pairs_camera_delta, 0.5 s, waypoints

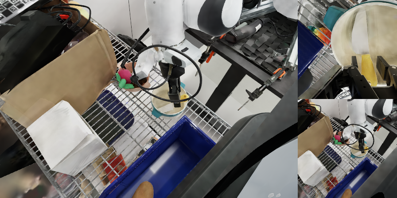R 96 5 622, 20 75 63, 11 -66 74, 37. Camera 611, 0 -45 -89

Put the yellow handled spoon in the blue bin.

position x=+1 y=-2 z=-2 rotation rx=+0.1 ry=+0.0 rz=-0.1 grip=-37
